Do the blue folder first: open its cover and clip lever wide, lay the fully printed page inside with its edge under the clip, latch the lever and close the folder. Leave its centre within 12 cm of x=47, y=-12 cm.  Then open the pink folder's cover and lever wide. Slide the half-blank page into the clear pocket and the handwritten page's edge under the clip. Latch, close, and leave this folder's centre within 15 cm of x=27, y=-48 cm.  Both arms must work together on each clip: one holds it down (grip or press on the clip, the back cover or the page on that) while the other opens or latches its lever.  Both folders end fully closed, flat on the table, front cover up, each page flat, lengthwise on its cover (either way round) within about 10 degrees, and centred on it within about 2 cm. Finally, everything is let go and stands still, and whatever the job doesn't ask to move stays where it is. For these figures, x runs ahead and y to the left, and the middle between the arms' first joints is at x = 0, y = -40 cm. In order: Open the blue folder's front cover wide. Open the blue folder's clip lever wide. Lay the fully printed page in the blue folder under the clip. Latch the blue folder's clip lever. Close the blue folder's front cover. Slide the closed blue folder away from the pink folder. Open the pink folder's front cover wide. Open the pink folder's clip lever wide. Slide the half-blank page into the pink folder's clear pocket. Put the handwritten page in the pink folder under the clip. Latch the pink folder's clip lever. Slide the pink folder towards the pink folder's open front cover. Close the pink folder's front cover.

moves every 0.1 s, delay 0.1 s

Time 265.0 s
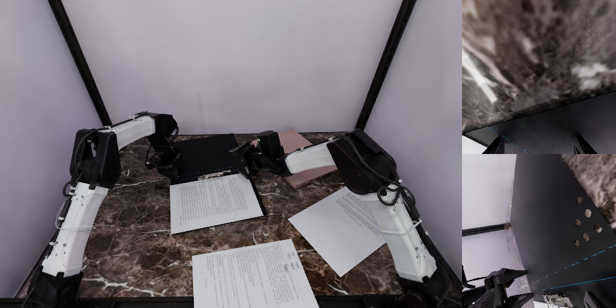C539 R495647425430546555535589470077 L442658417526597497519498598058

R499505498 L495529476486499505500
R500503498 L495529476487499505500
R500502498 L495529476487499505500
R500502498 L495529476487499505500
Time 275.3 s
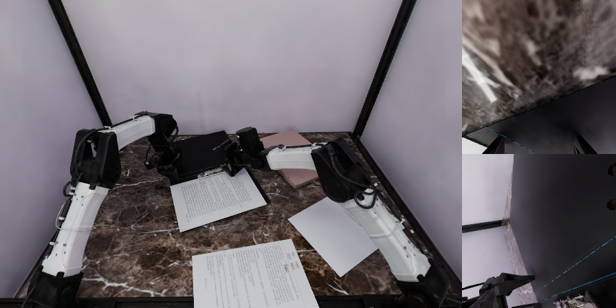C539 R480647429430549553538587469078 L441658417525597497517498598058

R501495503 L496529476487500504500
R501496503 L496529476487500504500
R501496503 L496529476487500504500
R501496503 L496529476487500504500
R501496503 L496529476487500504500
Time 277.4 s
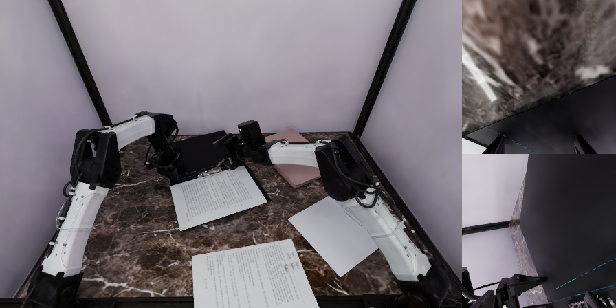C539 R480641432429546553536589470078 L442658417526597497517499599058

R497520502 L496529477488501505500
R497520502 L496529477488501505500
R498520502 L496529477488500504500
R499521502 L496529477488500504500
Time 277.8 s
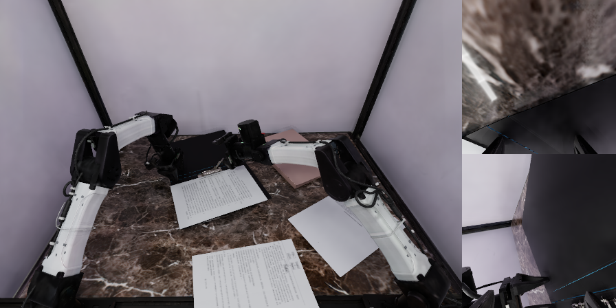C539 R480640432429545553535589471078 L442658417526597496517499599058

R500521500 L496529477488500505500
R501519499 L496529477488500505500
R501515497 L496529478488501505500
R500512495497500498500 L496529478488501505500
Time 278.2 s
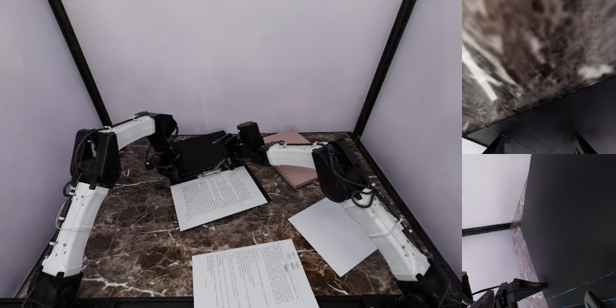C539 R480643434429545555535589472078 L442658417526596496517499599058

R500510495497499499500 L496529478488501505500
R500509494 L496529478488500505500
R500509495 L496529478488500505500
R500509495 L496529478488500505500
R500509495 L496529478488501505500
R500509495 L496529478488501505500
R500509495 L496529478488501505500
R500509495 L496528478488500505500
R500508496 L496529478488500505500
R499506496 L496529478488500505500
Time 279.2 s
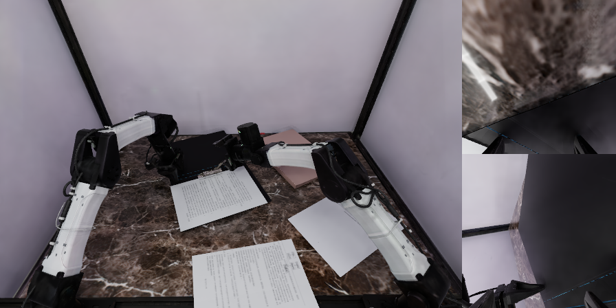C539 R480644434430546555536589471078 L442658417526596496517499599058

R499504497 L496529478488501505500
R499503497 L496529478488501505500
R500502498 L496529478488501505500
R500502498 L496529478488500505500
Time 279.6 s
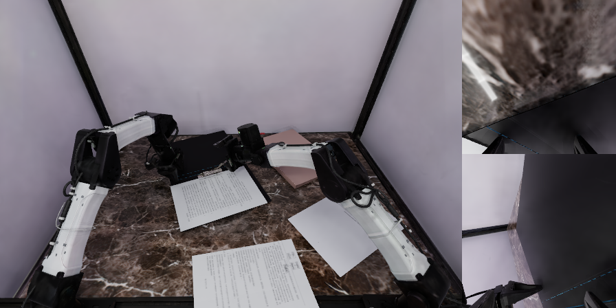C539 R481645434430546555536589471078 L442658417526596496517499599058

L496528478488500505500
L496529478488500505500
L496528478488501505500
L496529478488501505500
R497497498 L496529478488501505500
R495495497 L496529478488500504500
R493492497 L496529478489500504500
R491488497 L496529477489500504500
R488484496 L496529477489500505500
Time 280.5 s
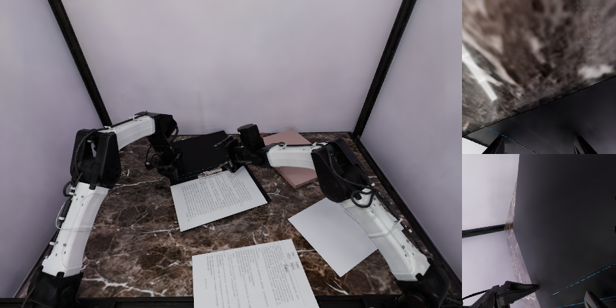C539 R481646433431548554537588469078 L442658417526596496517499599059

R485481496501500501500 L496529478489501505500
R481478495 L496529478488501505500
R479476495 L496529478488500505500
R478476494503500501500 L496529478488500505500
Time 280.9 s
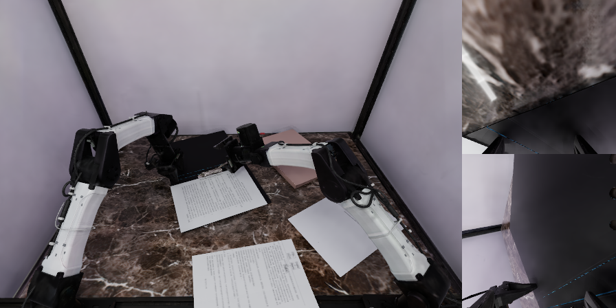C539 R481646433432551553538586467078 L442658417526596497517499599059

R477476493503500501500 L496529478488500505500
R474475491504499502500 L496529478488501505500
R473474489504499503500 L496529478488501505500
R471474487504498504500 L496529478488501505500
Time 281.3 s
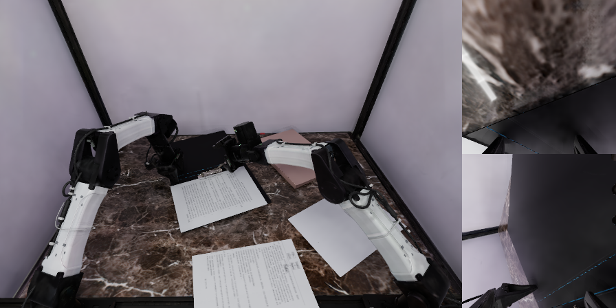C539 R480646432434554553540584465078 L442658417526596497517499599059

R469474486504497504500 L496529477488500505500
R468473485504497504500 L496529478488500505500
R467473484503497505500 L496529478488500505500
R466475482503497505500 L496529478488501505500
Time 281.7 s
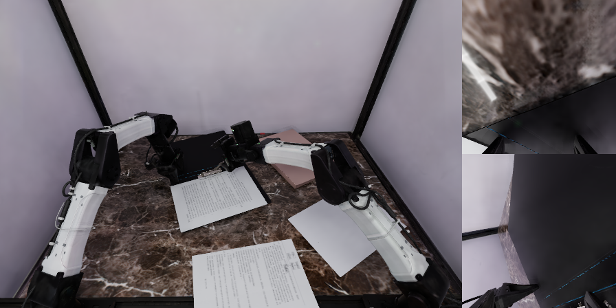C539 R479645432436554554541584465078 L442658417526596497517499599059

R466477481503496505500 L496529478488501505500
R466479480503496504500 L496529478488501505500
R466481479502496504500 L496529478488500505500
R468483480501496504500 L496529478488500505500
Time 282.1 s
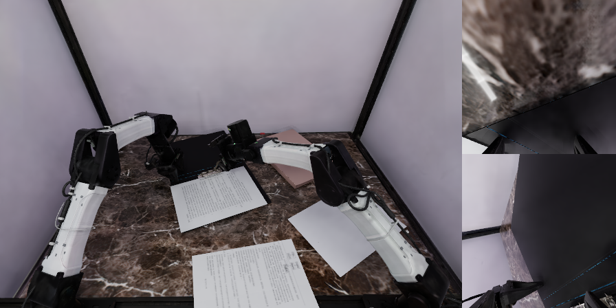C539 R476643431436554555541584465078 L442658417526596497517499599059

R469485479501496504500 L496529478488500505500
R470486478500496504500 L496529478488501505500
R471487479500496503500 L496529478488500505500
R473488480500496503500 L496529478488500505500
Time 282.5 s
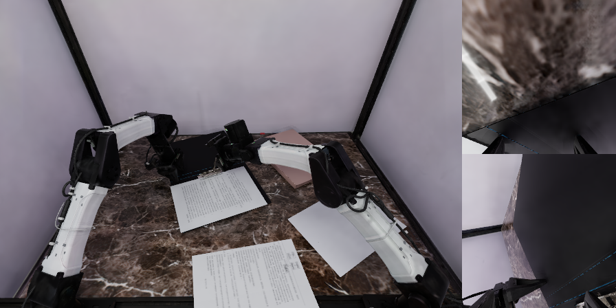C539 R474641430436554555541584465078 L442658417526596497517499599059

R474488481501496503500 L496529478488500505500
R476489482501496503500 L496529478489501505500
R477489483501496503500 L496529478489501505500
R478489483500495503500 L496529478489500505500
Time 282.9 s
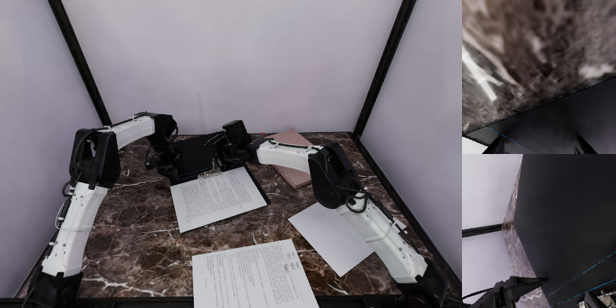C539 R473641429436554555541584465078 L442658417526596497517499599059

R478489483500495503500 L496529478488500505500
R479490485500496503500 L496529478489500505500
R483491488500496503500 L496529478489500505500
R489495491500497502500 L496529479489500505500
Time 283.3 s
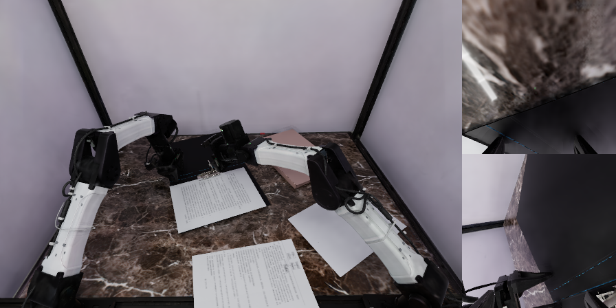C539 R469639427434552555540585467078 L442658417526596496517499599059

R497503496 L496529479489501505500
R503506501 L496529479489500505500
R505505504 L495529480489500505500
R506504504 L495529480489500505500
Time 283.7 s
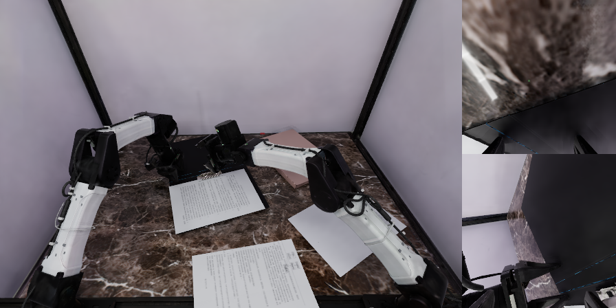C539 R465637424432551553540586468078 L442658416527596496517499599059

R506504504 L495529480489500505500
R506504504 L495529480489500505500
R506504505 L495529480489500505500
R506503505 L496529480489500505500
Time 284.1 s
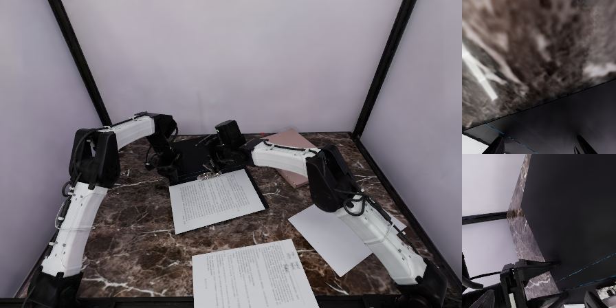C539 R465638423431551552540586468078 L442658416527596496517499599059

R506503505 L495529480489500505500
R506503504 L495529480489500505500
R506503504 L495529480489500505500
R506502504500503498500 L496529480489500505500
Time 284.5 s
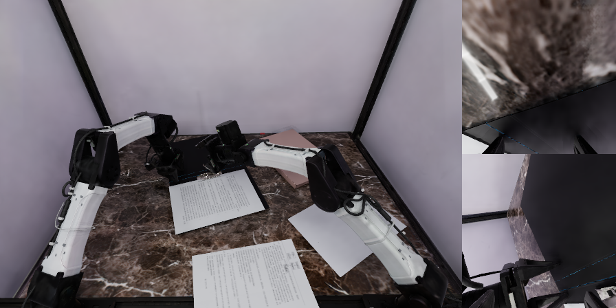C539 R465638424431550551539586468078 L442658416527596496517499599059

R506502504500502498500 L495529480489500505500
R505502503500502498500 L495529480489500505500
R505502503500502498500 L495529480489500505500
R504502502 L495529480489500505500
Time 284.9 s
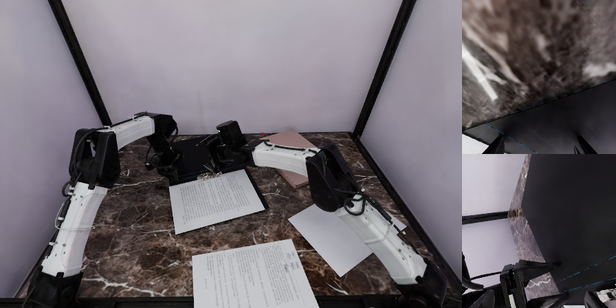C539 R466638424431550552539587469078 L442658416527596496517499599059

R503502501 L495529480489500505500
R502502499 L495529480489500505500
R501501499 L495529480489500505500
L495529480489500505500
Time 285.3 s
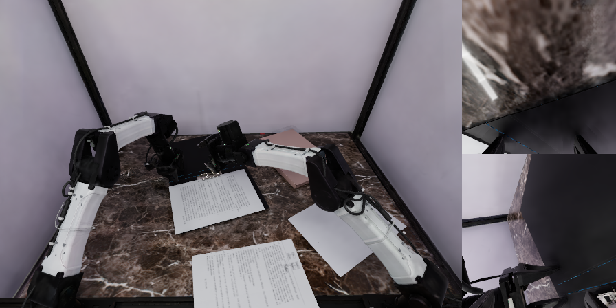C539 R467638425432550553539586468078 L442658416527596496517499599059

R500500498 L495529480489500505500
R499500498 L495529480489500505500
R499499497 L495529480489500505500
R498499497 L495529480489500505500
R495501497 L495529480490500505500
R493502496499499499500 L495529480490500505500
R490504496 L495529480490500505500
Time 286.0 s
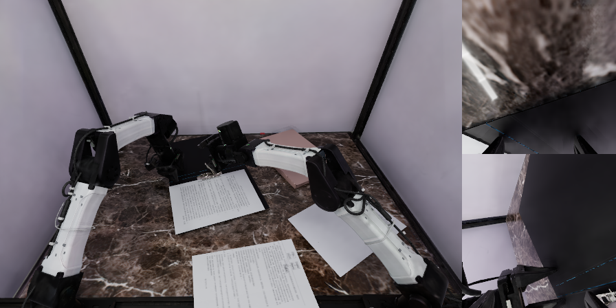C539 R467639425433551554540586467078 L442658416527596496517499599059

R486505495498499499500 L495529480490500505500
R483507495 L495529480490500505500
R480509494499499500500 L495529480490500505500
R479511492 L495529480490500505500
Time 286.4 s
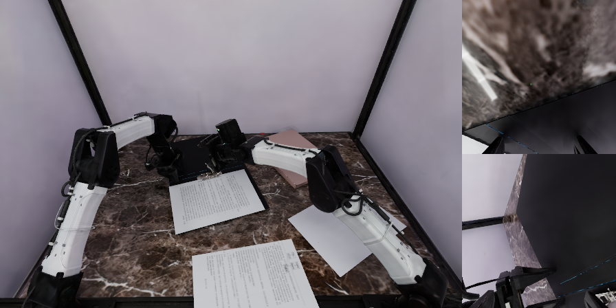C539 R467639426434554553541584466078 L442658416527596497517499598059

R479512491499499499500 L495529480490500505500
R481513490 L495529480490500505500
R482515490498499499500 L495529480489500505500
R485514490 L495529480489500505500
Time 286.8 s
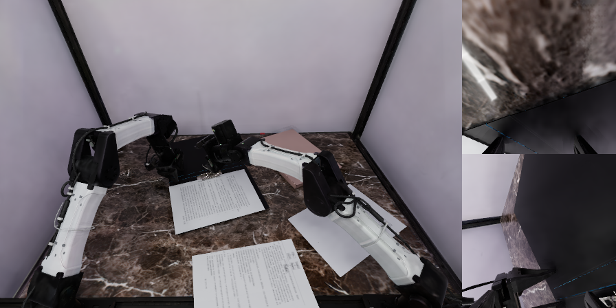C539 R464640425435555553543583465078 L442658416527596497517498598059

R485515489 L495529480489500505500
R485517488498498499500 L495529480489500505500
R485517488497498499500 L495529480489500505500
R486517489497498499500 L495529480489500505500
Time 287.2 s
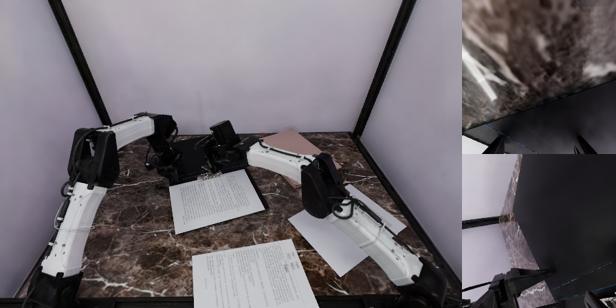C539 R463641425436556553544583465078 L442658416527596497517498598059

R487516489 L495529480489500505500
R489514489 L495529480489500505500
R489514489 L495529480489500505500
R489514489 L495529480489500505500
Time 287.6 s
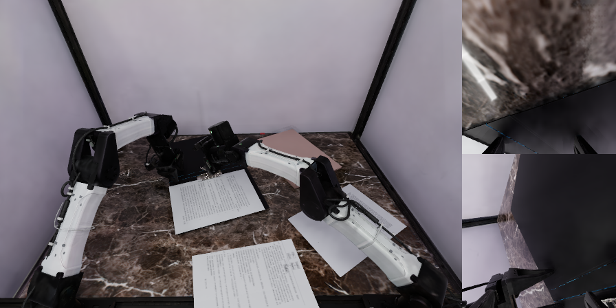C539 R463642425436556552544583465078 L442658416527596497517498598059

R490513490 L495529480489500505500
R492511491 L495529480489500505500
R495508493 L495529480489500505500
R498504496 L495529480489500505500
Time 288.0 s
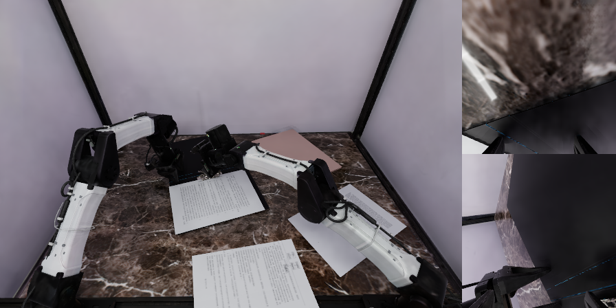C539 R460644423436557551544582464078 L442658416527596497517498598059

R501502500 L495529480489500505500
R503500502 L495529480490500505500
R502500502 L495529480489500505500
R502500502 L495529480489500505500
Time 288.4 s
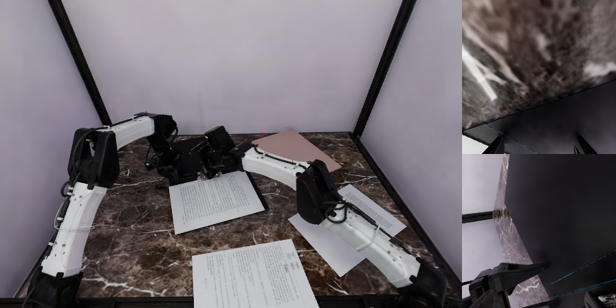C539 R459645422436557550545582464078 L442658416527596497517498598059

R502500502 L495529480489500505500
R502500502 L495529480489500505500
R502499502 L495529480489500505500
R502500502 L495529480489500505500
R502499502 L495529480489500505500
R502499502 L495529480489500505500
R502499502 L495529480489500505500
R502499502 L495529480489500505500
R502499502 L495529480489500505500
R502500502 L495529480489500505500
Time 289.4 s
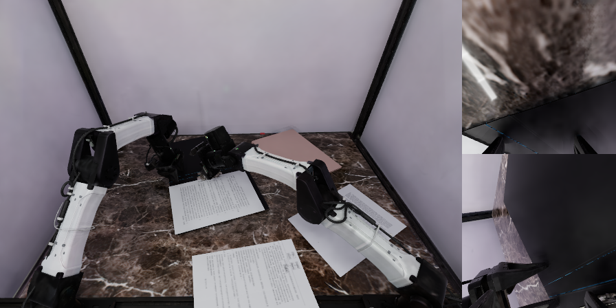C539 R459645422435557550545582464078 L442658416527596497517498598059

R502499502 L495529480489500505500
R502499502 L495529480489500505500
R502500502 L495529480490500505500
R502500502 L495529480490500505500
R502499502 L495530480491500505500
R502498502 L495530480491500505500
R501497503 L495530480491500505500
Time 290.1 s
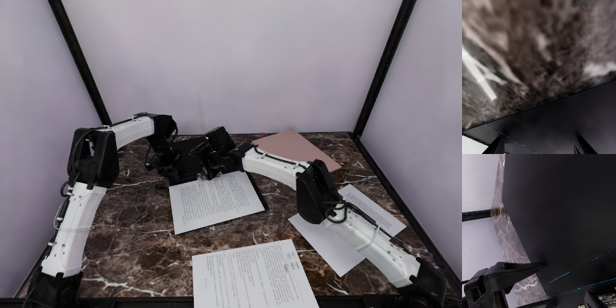C539 R459646421435558549545581463078 L442658416527596497517498598059

R501496503 L495530480490500505500
R502496503 L495530480490500505500
R501496503 L495530480490500505500
R501496503 L495530480490500505500
R501496503 L495530480490500505500
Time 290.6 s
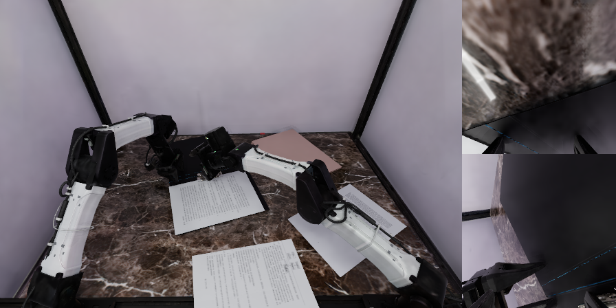C539 R459646421435558549545581463078 L442658416527596498517497598059

R501496502 L495530480490500505500
R501496502 L495530480490500505500
R500496502 L495530480490500505500
R500496502 L495530480490500505500
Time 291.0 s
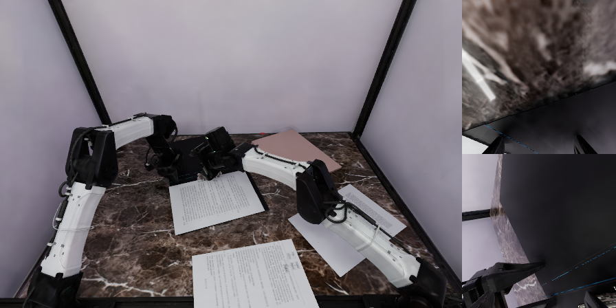C539 R459646421435558549545581463078 L442658416527596498517497598059

R500496502 L495530480490500505500
R500497502 L495530480489500505500
R500498501 L495530480489500505500
R499498501 L495530480489500505500
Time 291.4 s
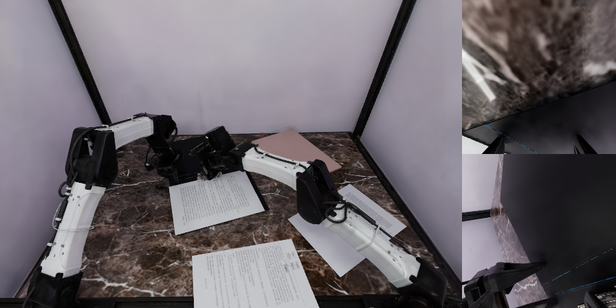C539 R459646421435558549545581463078 L442658416527596498517497598059

R499498501 L495530480489500505500
R500498502 L495530480489500505500
R500498502 L495530480489500505500
R500498501 L495530480489500505500
L495530480489500505500
L495530480489500505500
L495530480489500505500
R499502499502500502500 L495530480489500505500
R499505497502500503500 L495530480489500505500
R499509495 L495530480489500505500
R499506494 L495530480489500505500
R499508493 L495530480489500505500
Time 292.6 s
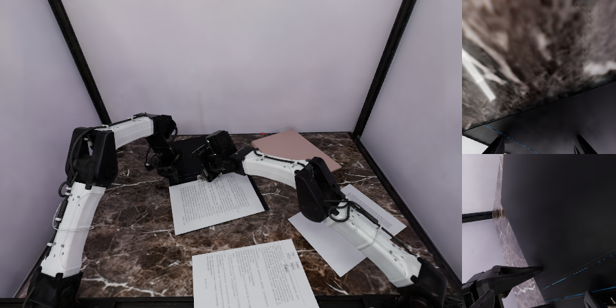C539 R459648422434555551543584465078 L442658416527596498517497598059

R499513492498499499500 L495530480489500505500
R500518490497499497500 L495530480489500505500
R501522488495499496500 L495530480489500505500
R501526487495499495500 L495530480489500505500
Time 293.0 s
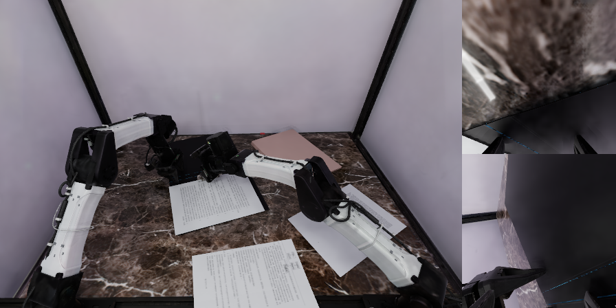C539 R459648423433552553541585467078 L442658416527596498517497598059

R501529486494499495500 L495530480489500505500
R501532484494499494500 L495530480489500505500
R501535484493499494500 L495530480489500505500
R502537483493499493500 L495530480489500505500
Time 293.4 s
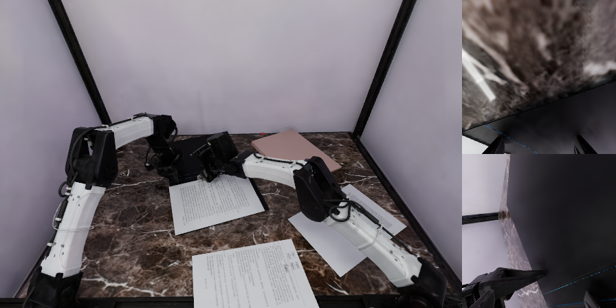C539 R459648423433551554539586468078 L442658416527596498517497598059

R502540481492498492500 L495530480489500505500
R502542481492498492500 L495530480490500505500
R502542480491498492500 L495530480489500505500
R503541480491498492500 L495530480489500505500
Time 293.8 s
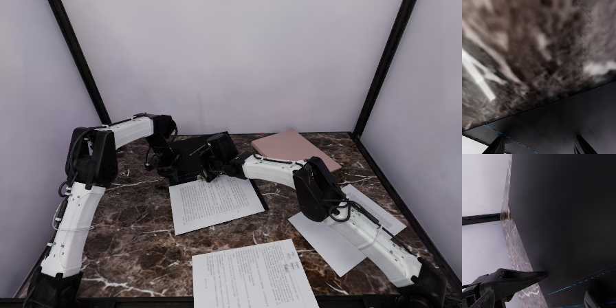C539 R459648423433549555539587469077 L442658416527596498517497598059

R503541480491498491500 L495530480489500505500
R503542480491497491500 L495530480489500505500
R503542479490497491500 L495530480489500505500
R503541480490497491500 L495530480489500505500
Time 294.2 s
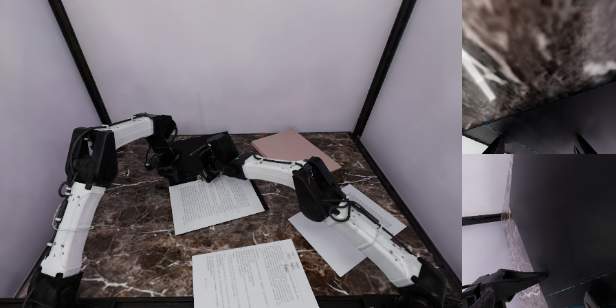C539 R459648424433549556538587469077 L442658416527596498517497598059

R503541480490498491500 L495530480489500505500
R503541480490497491500 L495530480489500505500
R503541480490497491500 L495530480489500505500
R503541480490497491500 L495530480489500505500
R503541480490497491500 L495530480489500505500
R503541480490497491500 L495530480489500505500
R503541477490497491500 L495530480490500505500
R503542475490497491500 L495530480489500505500
R502542473490497491500 L495530480489500505500
R501541471490497491500 L495530480489500505500
R501542469490497490500 L495530480489500505500
R501542468489497490500 L495530480489500505500
